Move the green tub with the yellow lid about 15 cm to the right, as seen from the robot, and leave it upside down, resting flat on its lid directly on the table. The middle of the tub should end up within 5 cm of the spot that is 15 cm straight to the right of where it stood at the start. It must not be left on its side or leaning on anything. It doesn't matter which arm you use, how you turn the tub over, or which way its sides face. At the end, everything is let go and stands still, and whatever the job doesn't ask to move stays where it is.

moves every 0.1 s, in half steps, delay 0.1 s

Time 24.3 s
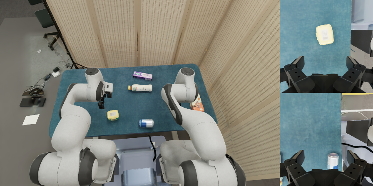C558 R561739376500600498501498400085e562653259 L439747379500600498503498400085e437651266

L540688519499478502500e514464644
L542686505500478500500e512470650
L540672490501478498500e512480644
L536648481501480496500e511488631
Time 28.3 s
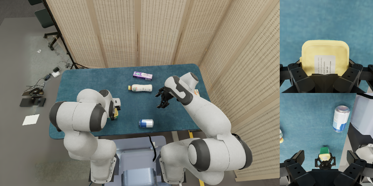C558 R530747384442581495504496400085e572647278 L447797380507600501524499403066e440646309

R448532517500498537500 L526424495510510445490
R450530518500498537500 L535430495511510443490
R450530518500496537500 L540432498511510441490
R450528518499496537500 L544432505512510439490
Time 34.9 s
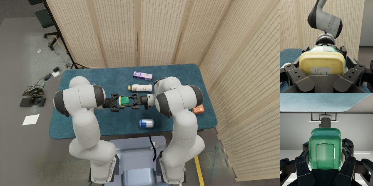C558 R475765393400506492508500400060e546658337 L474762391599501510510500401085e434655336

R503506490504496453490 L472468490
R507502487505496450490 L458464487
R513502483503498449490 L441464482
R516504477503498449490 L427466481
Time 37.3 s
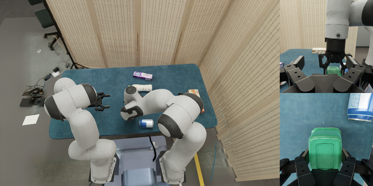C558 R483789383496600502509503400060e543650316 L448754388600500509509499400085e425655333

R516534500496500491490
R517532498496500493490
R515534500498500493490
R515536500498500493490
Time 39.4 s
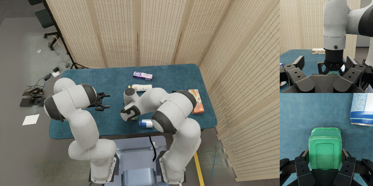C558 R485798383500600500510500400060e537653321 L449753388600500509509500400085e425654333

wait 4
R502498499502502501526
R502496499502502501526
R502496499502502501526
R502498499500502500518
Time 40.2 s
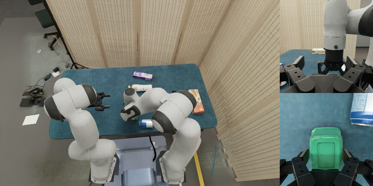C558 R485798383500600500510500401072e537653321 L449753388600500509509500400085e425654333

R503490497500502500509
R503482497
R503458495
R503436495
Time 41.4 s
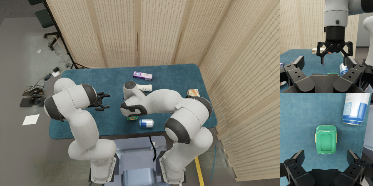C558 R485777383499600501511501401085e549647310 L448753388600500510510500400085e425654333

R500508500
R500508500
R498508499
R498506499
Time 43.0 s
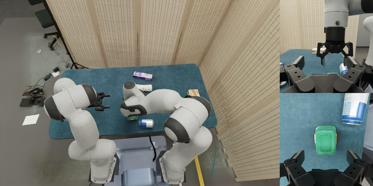C558 R485778382500600500509500400085e549647311 L448753388600500510510500400085e425654333

hold
hold
hold
hold
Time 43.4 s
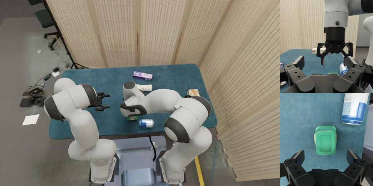C558 R485778382500600500509500400085e549647311 L448753388600500510510500400085e425654333

hold
hold
hold
hold
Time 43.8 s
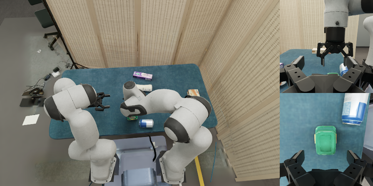C558 R485778382500600500509500400085e549647311 L448753388600500510510500400085e425654333

hold
hold
hold
hold
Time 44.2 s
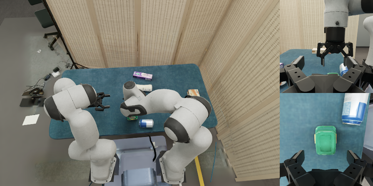C558 R485778382500600500509500400085e549647311 L448753388600500510510500400085e425654333

done
